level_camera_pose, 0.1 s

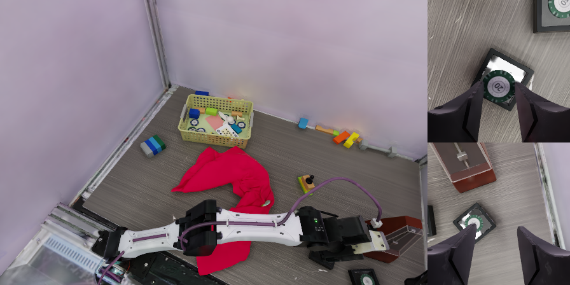R 487 636 31, 46 65 61, 80 -1 -60, 50. L 348 733 140, 65 76 1, 1 0 -100, 38. Camera 803, 0 82 58, 100 0 0
R622659258546565561580499440050 L587683285565576501501500400038

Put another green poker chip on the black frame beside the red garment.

R622659258547564561580499440050 L587683285565576500500500400032
